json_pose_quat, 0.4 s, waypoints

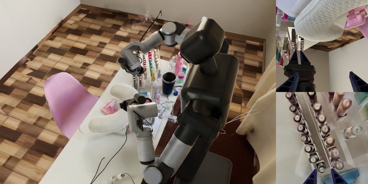R 452 -217 141, 7 -48 -88, -99 -16 1, 21. L 347 92 272, 45 -55 -71, 77 64 0, 69. Camera 12 745 1217, 26 -59 -76, -91 -41 0
{"right": {"position": [0.452, -0.217, 0.141], "rotation": [0.163, 0.738, -0.628, 0.187], "gripper": 0.021}, "left": {"position": [0.347, 0.092, 0.272], "rotation": [0.346, 0.394, 0.836, -0.164], "gripper": 0.069}}

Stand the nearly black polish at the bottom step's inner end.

{"right": {"position": [0.429, -0.239, 0.251], "rotation": [0.120, 0.836, -0.496, 0.204], "gripper": 0.054}, "left": {"position": [0.347, 0.093, 0.272], "rotation": [0.346, 0.391, 0.837, -0.162], "gripper": 0.070}}
